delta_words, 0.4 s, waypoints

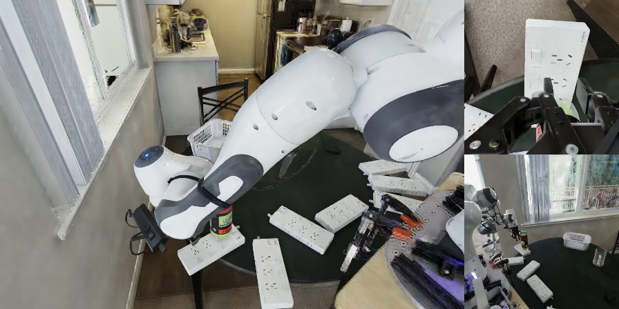R -117 630 492, 16 97 15, -61 -2 79, 30. Camera 738, 1 55 83, 100 -1 0

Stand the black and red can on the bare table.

R right 30 up 107 away 12 tipnear 7 ccw 10 tipleft 6 open 57
